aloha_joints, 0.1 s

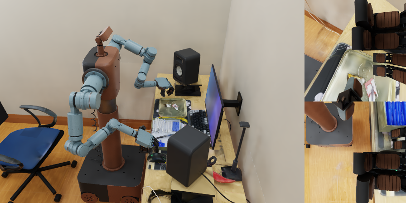R joints 91 -69 31 111 -45 -67 -107, 314 -286 37, -40 16 -90, -80 42 43, 101, tips -76 -57 119, -104 -170 115, -82 -187 109, -14 -82 62, 5 -92 53. L joints -155 -97 16 85 1 -125 81, 415 269 89, -18 7 -98, 61 79 -6, 39, tips -73 77 106, -77 126 112, -53 136 111, -12 82 60, 8 92 54. Camera 495 -1561 1272, -9 82 -56, 99 10 0
[-2.707, -1.689, 0.274, 1.475, 0.012, -2.173, 1.405, 0.27, -0.073, 0.077, 0.106, -0.077, 0.126, 0.112, -0.053, 0.136, 0.111, -0.012, 0.082, 0.060, 0.008, 0.092, 0.054, 1.595, -1.205, 0.547, 1.931, -0.783, -1.164, -1.865, 0.70, -0.076, -0.057, 0.119, -0.104, -0.170, 0.115, -0.082, -0.187, 0.109, -0.014, -0.082, 0.062, 0.005, -0.092, 0.053]

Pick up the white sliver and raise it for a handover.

[-2.700, -1.689, 0.275, 1.475, 0.011, -2.173, 1.403, 0.29, -0.073, 0.077, 0.105, -0.076, 0.125, 0.112, -0.053, 0.136, 0.111, -0.012, 0.082, 0.060, 0.008, 0.092, 0.054, 1.559, -1.195, 0.540, 1.934, -0.839, -1.153, -1.829, 0.70, -0.076, -0.057, 0.119, -0.104, -0.170, 0.115, -0.083, -0.188, 0.109, -0.014, -0.082, 0.062, 0.005, -0.092, 0.053]
